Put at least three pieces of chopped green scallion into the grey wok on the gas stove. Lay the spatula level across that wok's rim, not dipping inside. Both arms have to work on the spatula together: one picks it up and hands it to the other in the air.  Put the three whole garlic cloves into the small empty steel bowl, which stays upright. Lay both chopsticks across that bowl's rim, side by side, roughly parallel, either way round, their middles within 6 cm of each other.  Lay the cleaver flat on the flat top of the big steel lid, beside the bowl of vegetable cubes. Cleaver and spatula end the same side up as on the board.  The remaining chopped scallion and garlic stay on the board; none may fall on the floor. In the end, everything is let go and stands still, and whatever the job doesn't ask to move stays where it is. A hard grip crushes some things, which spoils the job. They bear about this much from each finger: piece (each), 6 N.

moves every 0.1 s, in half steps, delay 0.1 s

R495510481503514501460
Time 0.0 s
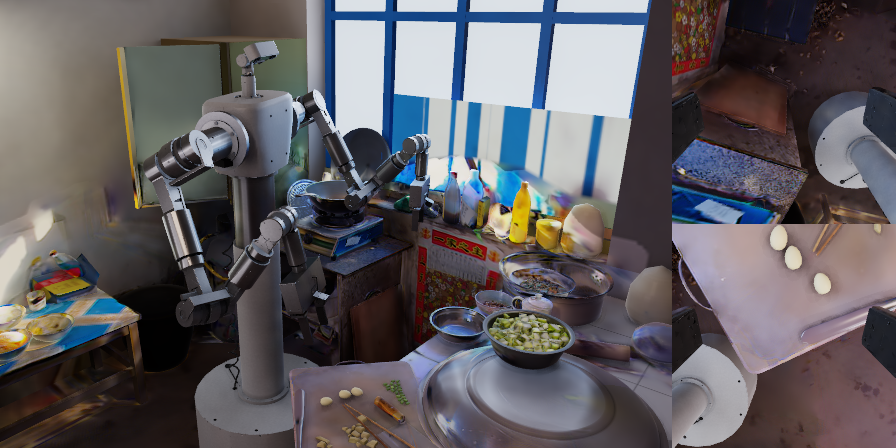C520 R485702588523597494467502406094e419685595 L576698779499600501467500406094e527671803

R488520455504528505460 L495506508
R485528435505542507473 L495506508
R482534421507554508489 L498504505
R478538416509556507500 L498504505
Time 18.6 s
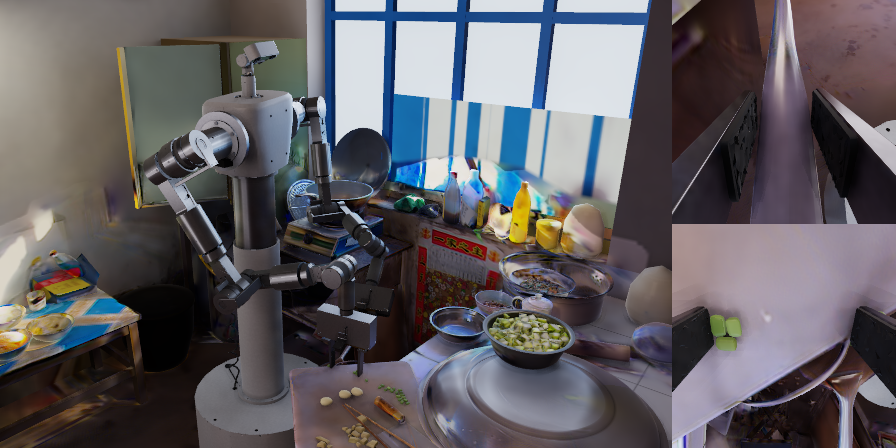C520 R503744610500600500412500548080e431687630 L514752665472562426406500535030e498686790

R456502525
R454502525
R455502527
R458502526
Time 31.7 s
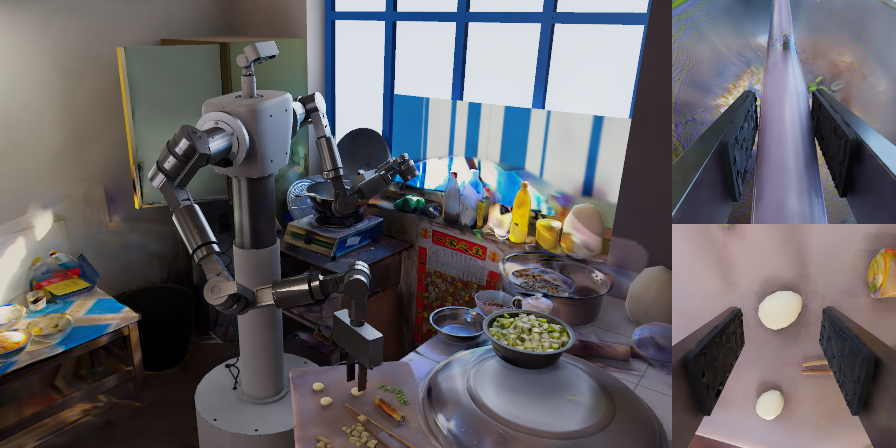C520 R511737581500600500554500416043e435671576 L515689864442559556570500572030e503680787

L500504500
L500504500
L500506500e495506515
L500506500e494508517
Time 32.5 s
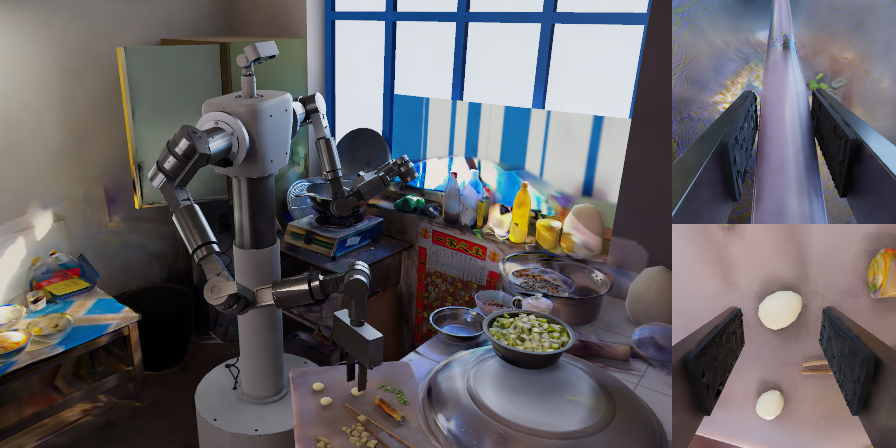C520 R511737581500600500554500416043e435671576 L515691864442559556569500572030e501682790

L500506500
L500504500
L500504500e496504512
L500506500e494506513
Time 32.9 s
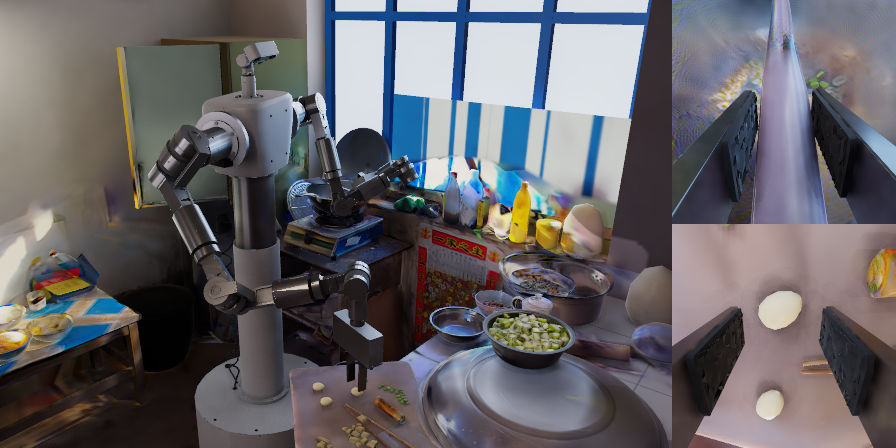C520 R511737581500600500554500416043e435671576 L515692864442559556569500572030e501682790

L498506501
L500504500
L500504500
L500500500
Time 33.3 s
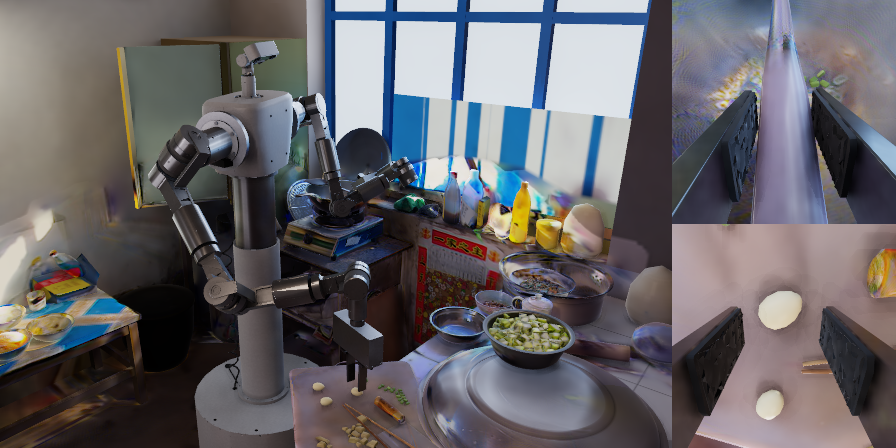C520 R511737581500600500554500416043e435671576 L515692864442558557569499572030e500683791

hold
hold
hold
L500502500500500500533
L500502500500500500533
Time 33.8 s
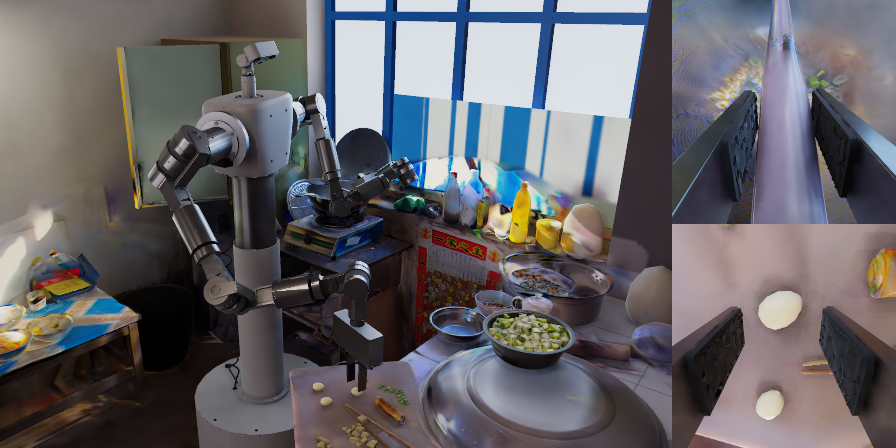C520 R511737581500600500554500416043e435671576 L515692864442559556569499572039e500683791

L500500500500500500523
hold
hold
hold
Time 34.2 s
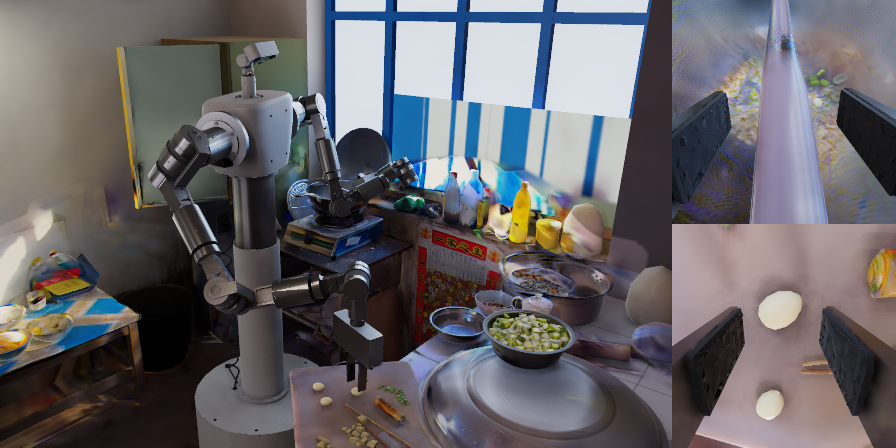C520 R511737581500600500554500416043e435671576 L515693864442559556569499572062e501682791

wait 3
L512482487
L525464476
L535456472
L540452470
L553442470497504499500
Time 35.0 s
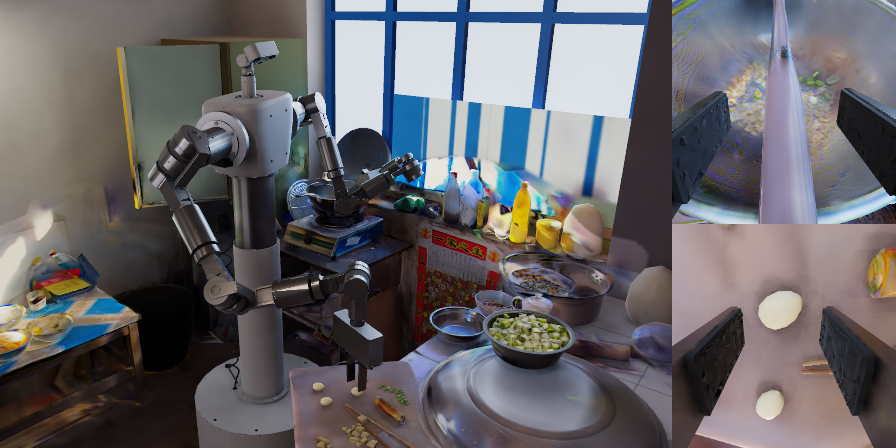C520 R511737581500600500554500416043e435671576 L521684858441558557569500572062e508678789

L562434471497506497500
L566432472498506494500
L566430472497506497500e567440467
L566430472497506497500e567434463
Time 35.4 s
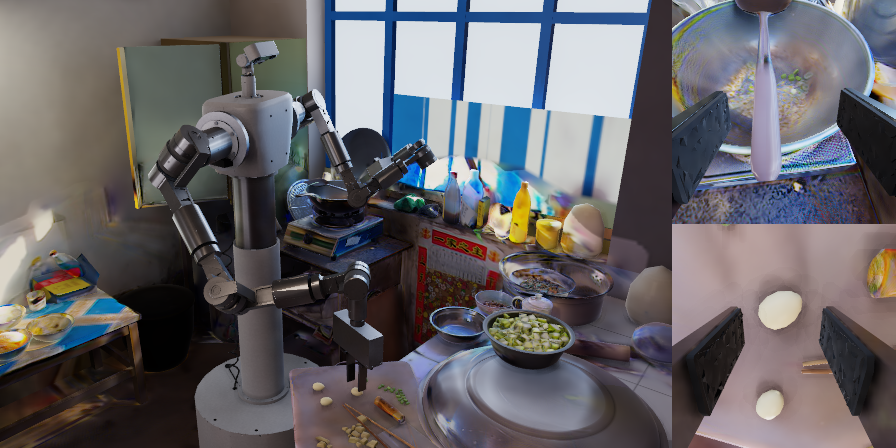C520 R511737581500600500554500416043e435671576 L535669852445560558573500569062e522669787

L568430471497506497500
L539460484
L509490495
hold
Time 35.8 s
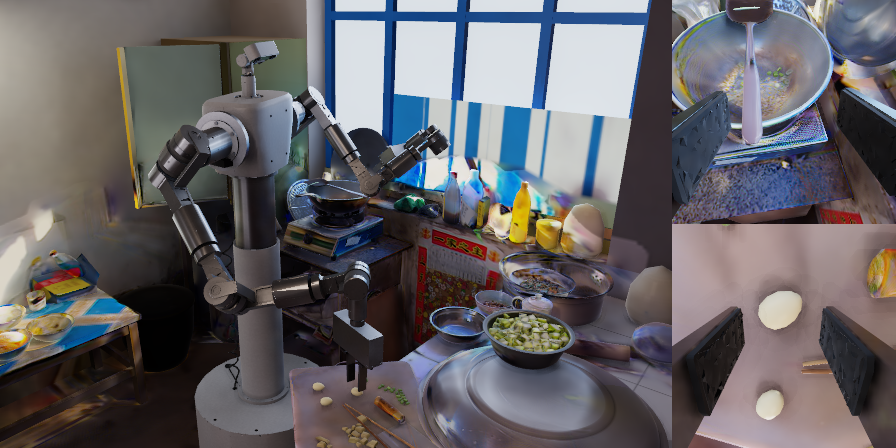C520 R511737581500600500554500416043e435671576 L544660848448562559575500566062e531660783

hold
R501516502
R502534506
R502534506
R501526502
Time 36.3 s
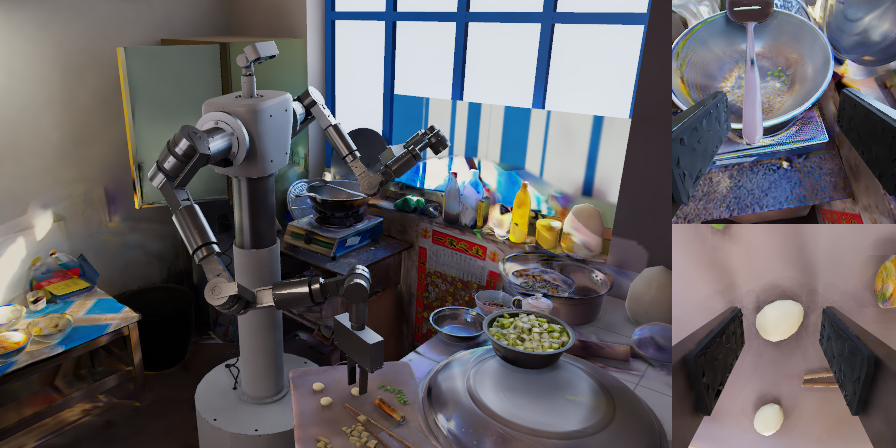C520 R512741582500600500554500416043e435672577 L544660848448562559575500566062e531660783

R500512500
hold
hold
hold
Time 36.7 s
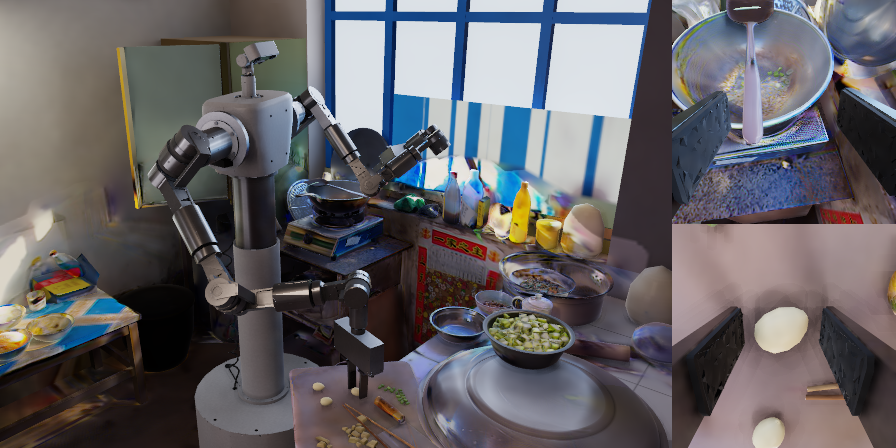C520 R511743582500600500554500416043e435672578 L544660848448562559575500566062e531660783

R500500500500498500485
R498500501500500500485
R500500500500500500494
hold
